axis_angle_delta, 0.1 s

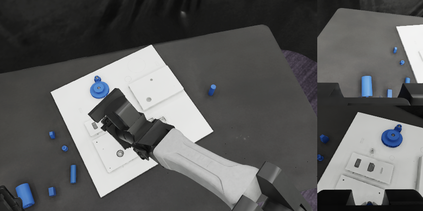R 421 22 54, 56 36 -75, 54 -84 0, 10. L 297 303 133, 76 11 -64, 14 -99 0, 32. Camera 159 -2 780, 40 -13 -91, -29 -96 1

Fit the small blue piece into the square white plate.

right position: -0.1 -0.1 -0.4; rotation: -0.27 0.96 -0.02 0.3; gripper: 0.0
left position: 0.0 0.0 0.0
